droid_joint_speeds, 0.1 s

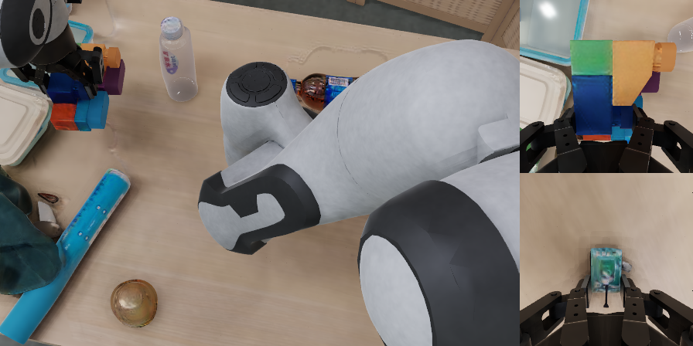R joints 14 27 16 -131 -18 156 119, 441 34 24, 0 0 -100, -88 48 0, 31. L joints 12 11 -2 -130 1 141 -43, 524 341 141, -1 0 -100, 14 -99 0, 55. Camera 76 -33 897, 42 7 -90, 17 -99 0

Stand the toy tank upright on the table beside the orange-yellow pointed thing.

[-0.04, -0.11, 0.05, -0.05, 0.06, -0.06, -0.04, 1.00, 0.00, 0.00, 0.00, 0.00, 0.00, 0.00, 0.00, 0.82]
